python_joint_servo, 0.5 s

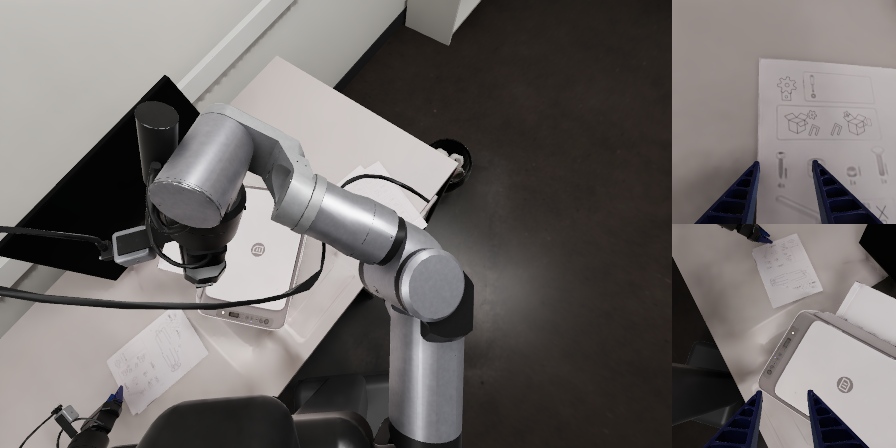R joints -116 -37 49 -68 -122 94 -121, 330 97 556, -20 57 -80, 96 26 -6, 35. L joints 35 32 35 -67 111 37 151, 92 647 48, 67 27 -69, 53 -82 20, 41. Camera 204 -193 1062, 32 9 -95, -10 -99 -12
right.servo_j([-2.019, -0.654, 0.853, -1.182, -2.137, 1.645, -2.119])
right.gripper.move(0.035)
left.servo_j([0.606, 0.555, 0.612, -1.168, 1.943, 0.644, 2.630])
left.gripper.move(0.041)

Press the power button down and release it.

right.gripper.move(0.036)
left.servo_j([0.823, 0.535, 0.545, -1.483, 1.791, 0.447, 2.438])
left.gripper.move(0.042)
